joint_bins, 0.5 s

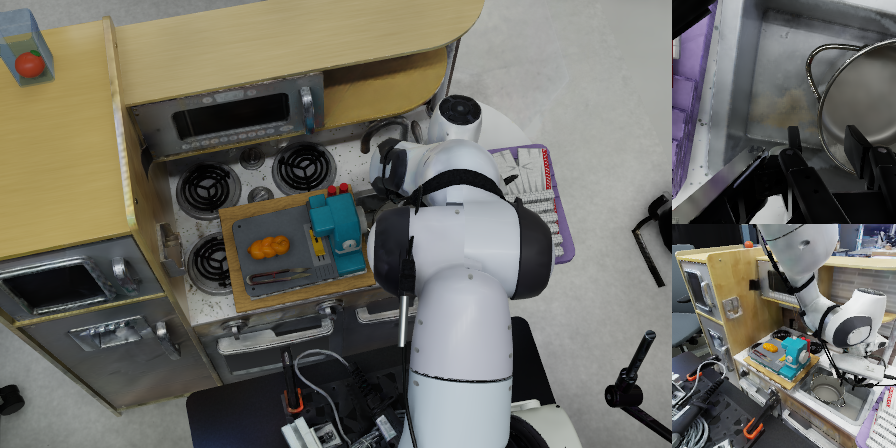R joints -14 63 -4 -87 7 151 -36, 639 -199 38, 0 0 -100, -24 97 0, 34. Camera -21 131 1462, 41 -8 -91, -19 -98 0

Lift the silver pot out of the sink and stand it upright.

128 147 129 140 129 135 129 101
